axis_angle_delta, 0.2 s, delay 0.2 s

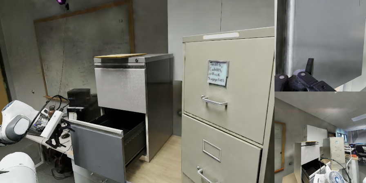R 374 270 267, 66 -21 -72, -75 -4 -67, 87. Camera -174 -560 735, 81 54 -23, 55 -83 -5

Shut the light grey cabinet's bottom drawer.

position: 3.3 0.4 -1.2; rotation: 0.64 -0.15 0.76 2.6; gripper: 8.8
